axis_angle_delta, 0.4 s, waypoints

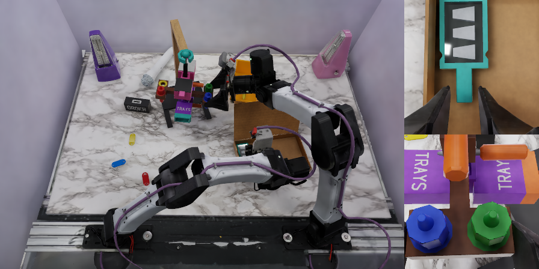R 419 28 171, 10 97 -22, 99 -11 -4, 70. L 233 -113 61, 78 16 -61, 19 -98 -1, 20. Camera -175 60 936, 50 -1 -87, 0 -100 1

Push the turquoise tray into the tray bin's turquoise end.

right gripper: 5.8
left position: 0.0 0.2 -2.7; rotation: 0.89 0.46 0.00 0.9; gripper: 2.0
